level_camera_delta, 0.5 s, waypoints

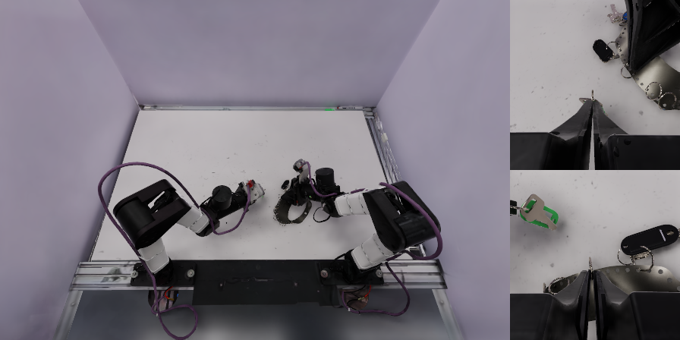R 117 828 386, -76 50 42, 64 42 64, 2. L 21 782 380, 82 20 54, 49 23 -84, 4. Camera 854, 0 86 52, 100 0 0

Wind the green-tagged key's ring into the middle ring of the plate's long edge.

R500500500500500500498 L495503500540509525496
